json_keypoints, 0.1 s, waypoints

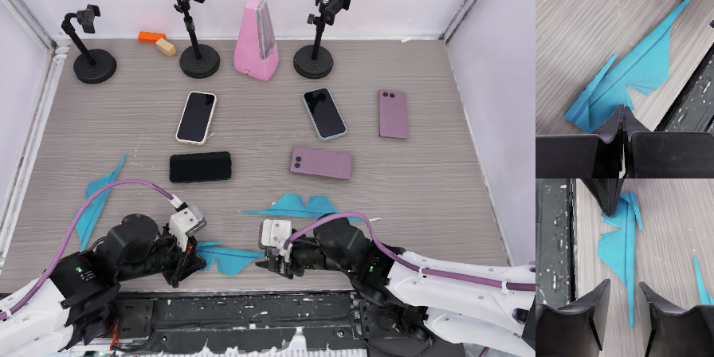R 116 -11 59, 9 90 -42, 99 -10 -1, 31. L 109 118 23, 27 -69 -67, -71 -61 35, 0. Camera 15 -13 709, 38 -1 -92, 0 -100 1
{"right": {"points": [105.7, -119.1, 110.1, 90.9, -8.2, 59.5, 142.0, -13.5, 59.1]}, "left": {"points": [77.1, 201.5, 103.2, 101.9, 112.3, 26.2, 116.1, 124.5, 19.2]}}

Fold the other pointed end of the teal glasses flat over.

{"right": {"points": [106.6, -115.9, 110.8, 91.9, -5.1, 60.0, 143.8, -10.7, 59.6]}, "left": {"points": [73.3, 203.4, 100.1, 95.7, 116.2, 20.2, 109.8, 128.5, 13.2]}}
